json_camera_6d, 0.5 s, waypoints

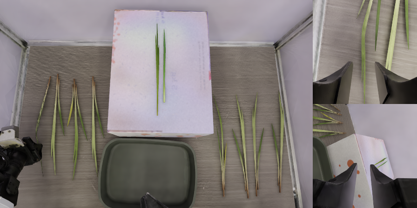R -27 234 484, -75 -62 22, 29 -62 -73, 22. L -464 159 769, -13 -51 85, 98 -18 4, 38. Camera 851, 2 -21 -98
{"right": {"position": [-0.027, 0.234, 0.484], "rotation": [-0.589, 0.486, -0.646, 0.292, -0.617, -0.731], "gripper": 0.022}, "left": {"position": [-0.464, 0.159, 0.769], "rotation": [-0.132, -0.842, -0.522, 0.983, -0.181, 0.044], "gripper": 0.038}}

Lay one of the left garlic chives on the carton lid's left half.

{"right": {"position": [-0.027, 0.234, 0.484], "rotation": [-0.589, 0.486, -0.646, 0.292, -0.617, -0.731], "gripper": 0.022}, "left": {"position": [-0.465, 0.160, 0.795], "rotation": [-0.129, -0.836, -0.534, 0.983, -0.181, 0.045], "gripper": 0.038}}
